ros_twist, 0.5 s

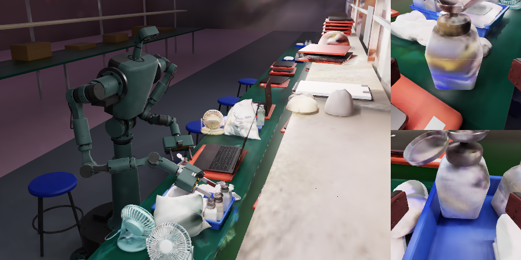R 556 -361 81, 91 6 -41, 7 -100 0, 77. L 327 -121 87, 50 -78 -38, -85 -53 -1, 86. Camera 965 -1677 853, -32 88 -34, 94 34 0

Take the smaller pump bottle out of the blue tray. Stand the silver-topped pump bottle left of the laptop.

right_twist: {linear: {x: 0.092, y: 0.010, z: -0.042}, angular: {x: 0.00, y: 0.00, z: 0.00}}
right_gripper: {position: 0.077}
left_twist: {linear: {x: 0.055, y: -0.082, z: -0.039}, angular: {x: 0.00, y: 0.00, z: 0.00}}
left_gripper: {position: 0.086}
